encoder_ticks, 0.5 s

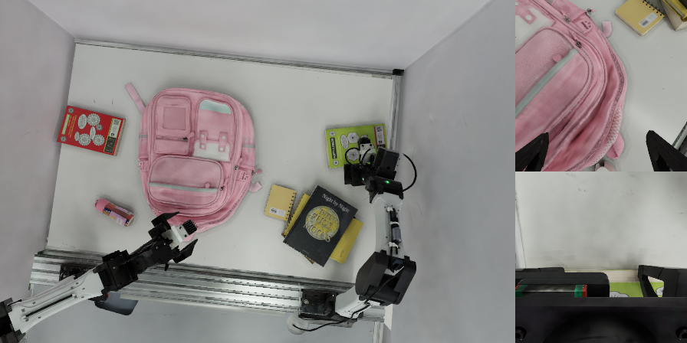R joints -8 121 83 -36 -6 -19, 449 -445 21, 28 7 -96, -20 98 2, 88. L joints -61 82 53 -24 -10 -5, 209 87 140, 44 -44 -78, -77 -63 -8, 96. Camera 357 -126 1174, 4 1 -100, 10 -99 -1
1954,3424,2991,1637,1974,1836,88,1357,2979,2656,1777,1939,1992,96

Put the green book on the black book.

1980,3527,3146,1667,1968,1874,88,1357,2979,2656,1777,1939,1992,96
